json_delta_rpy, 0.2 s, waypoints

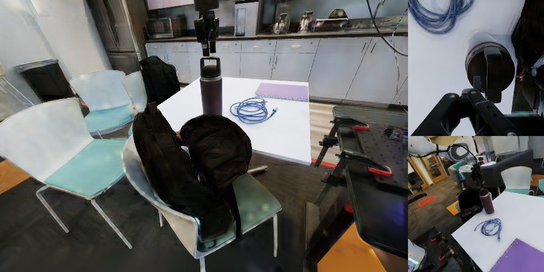R 652 -35 290, -2 0 -100, -3 100 0, 54. Camera 382 537 393, 40 -70 -59, -89 -44 -8

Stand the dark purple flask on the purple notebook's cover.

{"arm": {"position": {"x": 1.3, "y": -1.3, "z": -14.2}, "rotation": {"roll": 0.2, "pitch": -1.4, "yaw": 1.5}, "grip": 0.63}}
